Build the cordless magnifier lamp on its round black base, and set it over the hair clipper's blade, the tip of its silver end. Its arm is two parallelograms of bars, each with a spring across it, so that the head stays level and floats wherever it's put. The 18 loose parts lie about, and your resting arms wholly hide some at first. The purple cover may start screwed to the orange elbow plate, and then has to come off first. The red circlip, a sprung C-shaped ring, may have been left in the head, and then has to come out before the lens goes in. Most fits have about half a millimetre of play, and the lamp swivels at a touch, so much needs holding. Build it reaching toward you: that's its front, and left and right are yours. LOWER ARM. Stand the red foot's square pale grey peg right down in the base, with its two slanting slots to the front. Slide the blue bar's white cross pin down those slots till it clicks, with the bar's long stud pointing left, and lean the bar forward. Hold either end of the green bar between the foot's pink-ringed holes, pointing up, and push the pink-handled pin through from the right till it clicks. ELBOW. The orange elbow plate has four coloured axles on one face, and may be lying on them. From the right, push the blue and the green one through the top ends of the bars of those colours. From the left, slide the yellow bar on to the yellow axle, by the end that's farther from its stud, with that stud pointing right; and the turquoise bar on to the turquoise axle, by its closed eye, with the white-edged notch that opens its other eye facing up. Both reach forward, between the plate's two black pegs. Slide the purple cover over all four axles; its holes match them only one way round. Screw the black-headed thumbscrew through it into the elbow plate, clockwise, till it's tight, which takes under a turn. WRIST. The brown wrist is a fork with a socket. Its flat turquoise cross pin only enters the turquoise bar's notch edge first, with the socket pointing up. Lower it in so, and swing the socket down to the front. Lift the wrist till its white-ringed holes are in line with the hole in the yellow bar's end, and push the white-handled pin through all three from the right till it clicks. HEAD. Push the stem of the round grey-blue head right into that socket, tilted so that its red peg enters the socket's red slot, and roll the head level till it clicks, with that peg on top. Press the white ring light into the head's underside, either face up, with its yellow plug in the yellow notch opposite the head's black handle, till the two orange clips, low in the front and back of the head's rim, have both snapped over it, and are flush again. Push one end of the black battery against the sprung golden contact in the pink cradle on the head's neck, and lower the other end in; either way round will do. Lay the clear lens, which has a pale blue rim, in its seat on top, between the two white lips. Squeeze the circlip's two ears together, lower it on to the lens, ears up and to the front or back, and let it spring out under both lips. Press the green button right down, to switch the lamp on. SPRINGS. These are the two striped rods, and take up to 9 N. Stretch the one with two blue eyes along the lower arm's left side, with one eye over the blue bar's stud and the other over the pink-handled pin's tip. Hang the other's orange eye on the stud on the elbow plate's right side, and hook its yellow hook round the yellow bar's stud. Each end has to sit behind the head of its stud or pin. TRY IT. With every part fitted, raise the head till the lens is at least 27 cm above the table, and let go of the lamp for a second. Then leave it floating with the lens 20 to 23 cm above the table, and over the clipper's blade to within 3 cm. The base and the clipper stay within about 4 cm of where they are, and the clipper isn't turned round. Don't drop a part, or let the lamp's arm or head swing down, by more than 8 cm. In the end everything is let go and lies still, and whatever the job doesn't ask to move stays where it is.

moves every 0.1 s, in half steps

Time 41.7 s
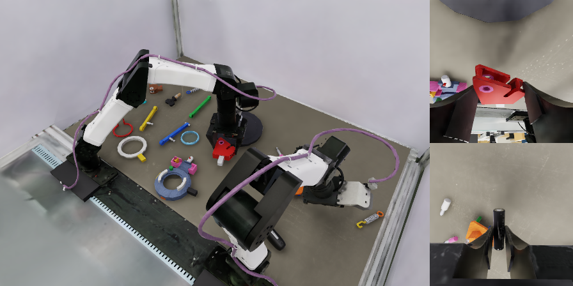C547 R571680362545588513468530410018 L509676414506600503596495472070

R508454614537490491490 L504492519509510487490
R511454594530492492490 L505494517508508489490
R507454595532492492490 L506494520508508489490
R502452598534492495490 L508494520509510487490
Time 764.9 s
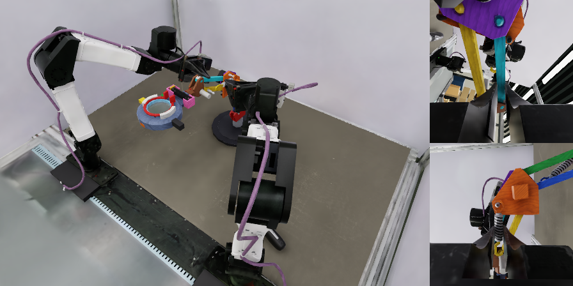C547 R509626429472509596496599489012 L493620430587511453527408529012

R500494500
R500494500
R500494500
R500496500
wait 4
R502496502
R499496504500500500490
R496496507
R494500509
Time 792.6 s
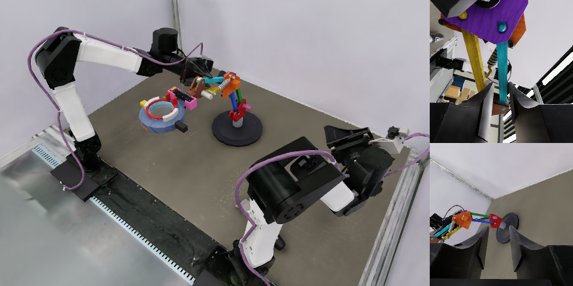C547 R579639392504496600560580501034 L494621429588511453527408529025

L498494500
L498492498
L498494498
hold
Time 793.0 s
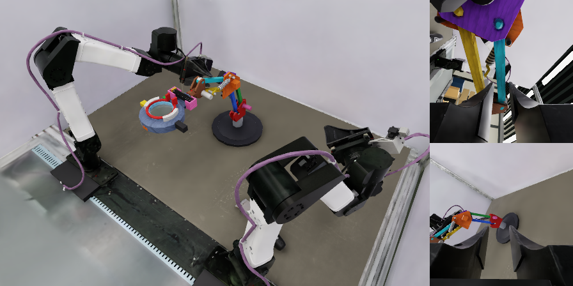C547 R579639392504496600560580501034 L494620429588511454526408529025

hold
hold
hold
L500502500500500500475
L500502500500500500475
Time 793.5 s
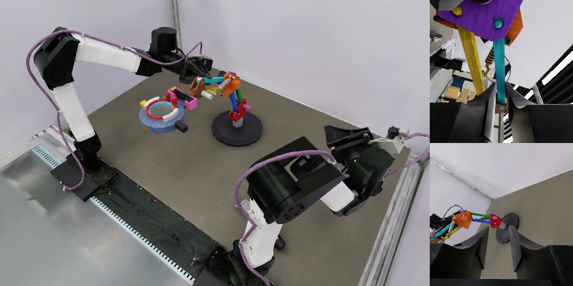C547 R579639392504496600560580501034 L494620429588511454526408529014

L500502500500500500484
L500502500500500502490
L500502500500500502490
L500500500500500502490
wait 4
L505504495503494496490
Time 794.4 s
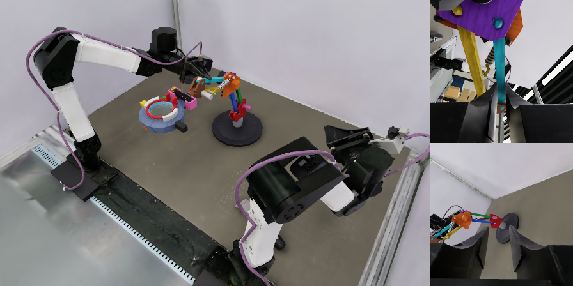C547 R579639392504496600560580501034 L494620429588511454527408529012

L508506489507490493490
L513508484510484492490
L516510483511482488490
L519510486513482486490
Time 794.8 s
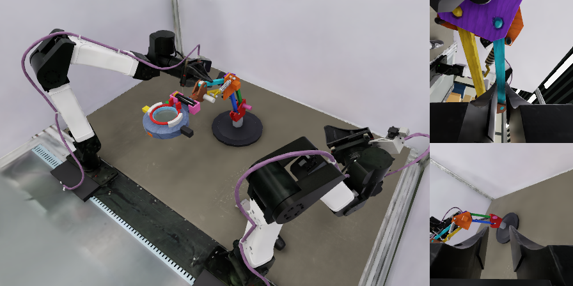C547 R579639392504496600560580501034 L495621426591511460523406527012

L519510486513482486490
L521510488513482486490
L519510488515480487490
L521512488515480487490
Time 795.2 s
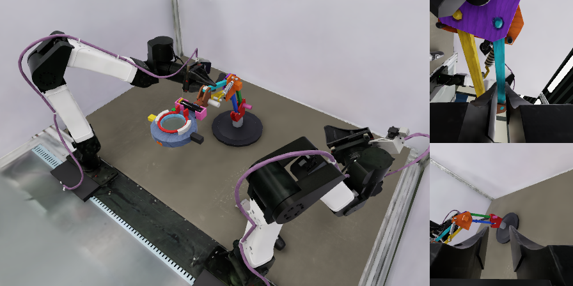C547 R579639392504496600560580501034 L497622423595508468517404524012

L521512488517480487490
L521512488519480488490
L520514490519480488490
L520514490519480488490
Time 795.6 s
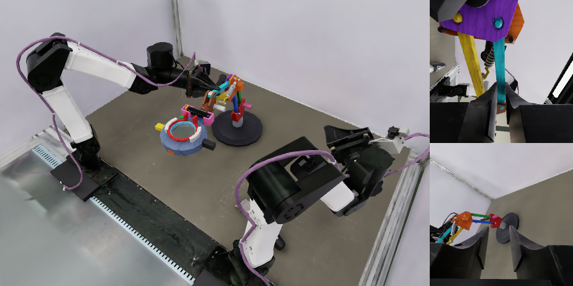C547 R579639392504496600560580501034 L499624421597507478511403519012

L522514490519480488490
L522514492518480489490
L522514492520480490490
L522514492520480490490
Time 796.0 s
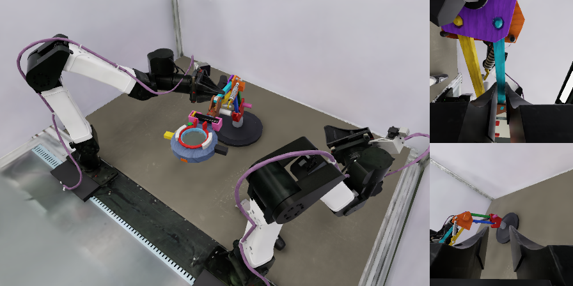C547 R579639392504496600560580501034 L502625419599505487507401514012

L522516494520480490490
L524516495520480490490
L524516495522482490490
L527516495523482488490
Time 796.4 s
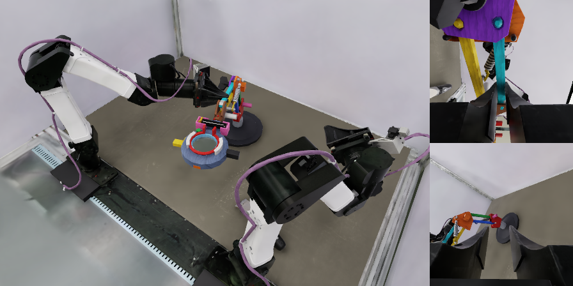C547 R579639392504496600560580501034 L505626417600504496504400507012

L527516495523482488490
L527516497523480488490
L527516497522480490490
L527516497522480492490
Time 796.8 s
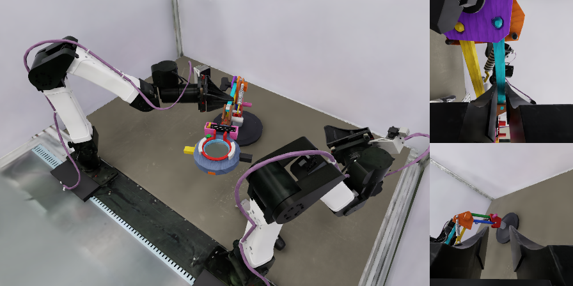C547 R579639392504496600560580501034 L508628415600501505501400500012

L527516497522480492490
L527516499522480492490
L529516500524482493490
L522512502520486494490
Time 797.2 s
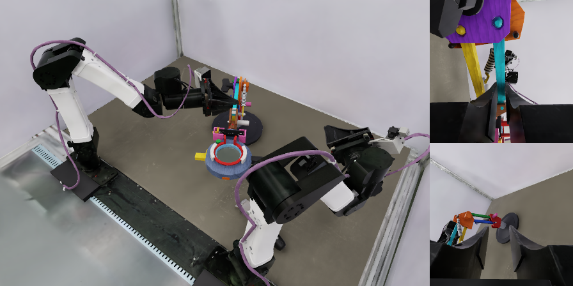C547 R579639392504496600560580501034 L511630414599499514500400492012

L522512502517486495490
L522512502515486497490
L522510502515488497490
L524510503517488497490
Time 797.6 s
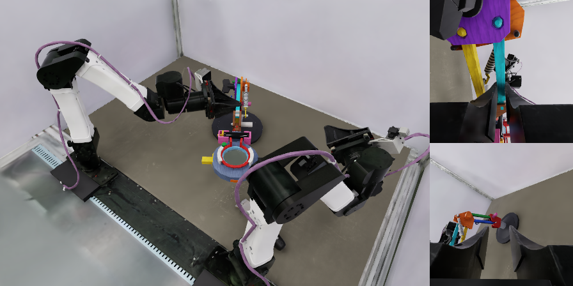C547 R579639392504496600560580501034 L512631414598497519500401487012

L525512505517486497490
L526512503517486497490
L522508502513490497490
L516508503511494498490
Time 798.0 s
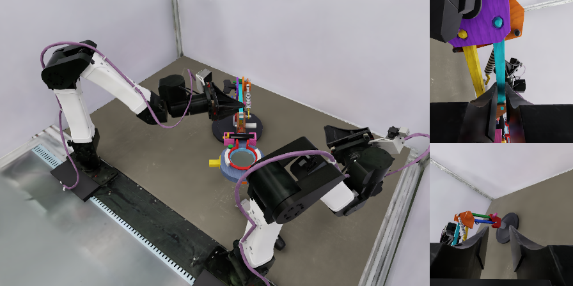C547 R579639392504496600560580501034 L514632413597496524500402482012

L512506502509496498490
L510504502506498499490
L510504500506498499490
L510504500506498499490
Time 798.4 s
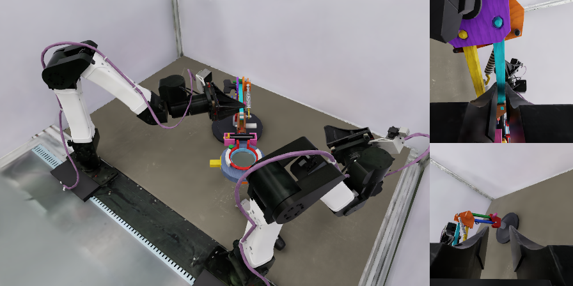C547 R579639392504496600560580501034 L515632414597496525500402481012

L510504500
L506502501
hold
hold
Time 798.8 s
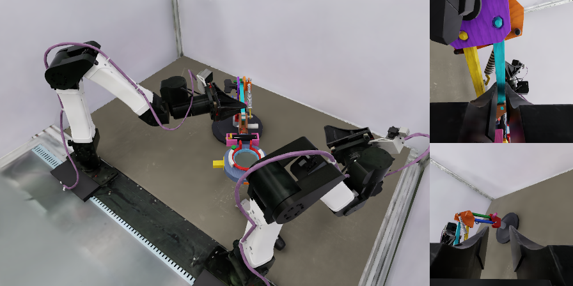C547 R579639392504496600560580501034 L516632414596495526500402479012

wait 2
L500502498
L499502496502502500490
L499502496
L499502496
L499502496
L499502496
L499502496
L499502496
L499502496
L499502496
L499502496
L499502496
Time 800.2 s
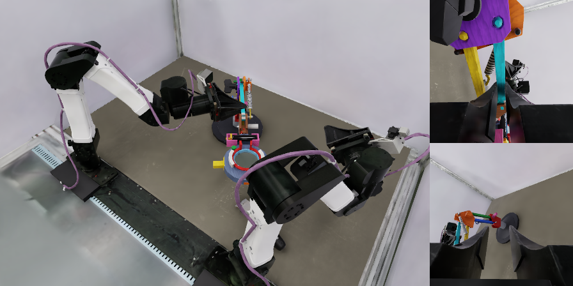C547 R579639392504496600560580501034 L516632414596495526500403478012

L499502496
L499500496
L499502496
L499500496500502500515
L499502496500502500515
L499502496500502500514
L499500504
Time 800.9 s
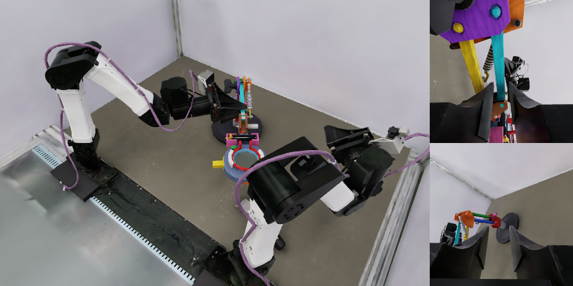C547 R579639392504496600560580501034 L516633412597495523500403477025

L498500512
L498498512
L498498512
L500498512
L500496512
L500496510
L500496508
L499496506
L499496504
L500496502
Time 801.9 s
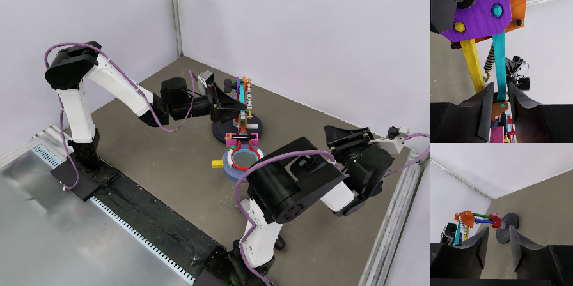C547 R579639392504496600560580501034 L516633412597495523500403477025

hold
hold
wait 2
L492500500
L482502498500498500500
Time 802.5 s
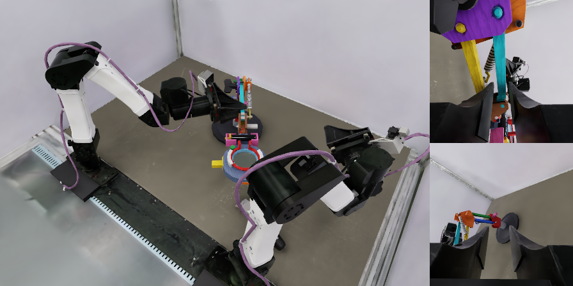C547 R579639392504496600560580501034 L516633412597495524501403477025

L474502497
L469496494
L456490495
L447490491
